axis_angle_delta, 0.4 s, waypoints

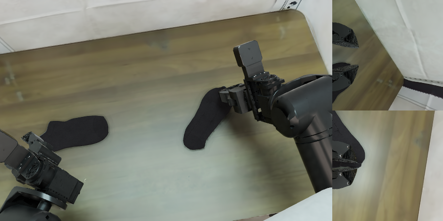R 539 -169 47, 54 12 -83, 23 -97 1, 10. L 451 369 108, 58 51 -63, 72 -69 9, 33. Camera 156 65 880, 39 -7 -92, -17 -99 0

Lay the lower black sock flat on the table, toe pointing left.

right position: -2.0 -9.4 1.3; rotation: 0.02 -0.03 -1.00 28.4; gripper: 0.0
left position: 0.0 0.0 0.0; gripper: 3.4
